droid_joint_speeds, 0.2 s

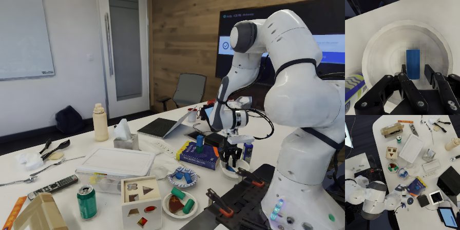R joints -33 46 -5 -123 2 155 -14, 351 -291 48, -24 12 -96, 41 91 1, 40. Camera -98 565 661, 69 -64 -34, -67 -74 2

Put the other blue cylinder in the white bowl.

[0.40, -0.49, -0.15, -0.36, -0.04, -0.01, 0.33, 0.54]
